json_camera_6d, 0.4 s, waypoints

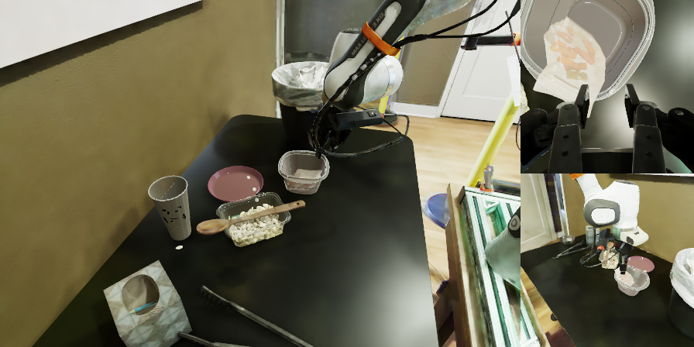R 192 -61 898, -7 76 65, 94 -17 30, 38. Camera 654, -4 -79 -61
{"arm": {"position": [0.192, -0.061, 0.898], "rotation": [-0.332, -0.631, 0.701, 0.941, -0.166, 0.295], "gripper": 0.038}}

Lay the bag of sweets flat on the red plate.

{"arm": {"position": [0.160, -0.046, 0.876], "rotation": [-0.808, -0.404, 0.429, 0.589, -0.593, 0.549], "gripper": 0.032}}
